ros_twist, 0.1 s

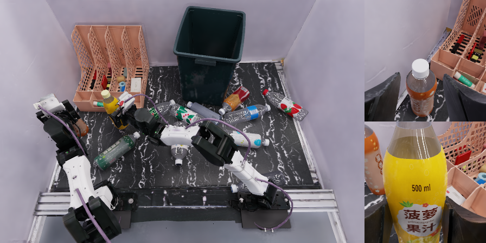R 345 302 171, 57 82 7, 82 -57 -1, 52. L 288 479 263, 85 52 -1, 52 -85 0, 55. Camera -179 4 954, 51 1 -86, 0 -100 -2

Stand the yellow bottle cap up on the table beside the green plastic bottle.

right_twist: {linear: {x: 0.003, y: -0.001, z: -0.084}, angular: {x: 0.00, y: 0.00, z: 0.00}}
right_gripper: {position: 0.012}
left_twist: {linear: {x: 0.000, y: 0.000, z: 0.000}, angular: {x: 0.00, y: 0.00, z: 0.00}}
left_gripper: {position: 0.056}
